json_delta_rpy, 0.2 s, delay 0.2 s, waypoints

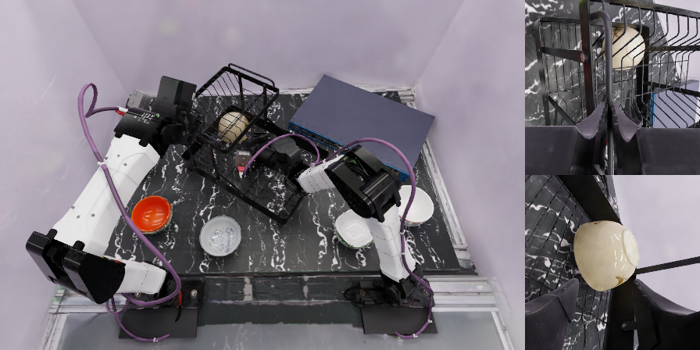R 445 93 99, 54 83 -12, 47 -18 87, 52. L 357 217 281, 71 23 -67, 68 -46 57, 6. Camera -126 25 850, 51 2 -86, 0 -100 -2

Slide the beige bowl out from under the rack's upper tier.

{"right": {"position": {"x": 15.0, "y": 20.0, "z": -10.0}, "rotation": {"roll": 0.1, "pitch": 0.4, "yaw": 0.1}, "grip": 0.56}, "left": {"position": {"x": -4.0, "y": 0.0, "z": -24.0}, "rotation": {"roll": 1.0, "pitch": 4.0, "yaw": 0.0}, "grip": 0.00}}
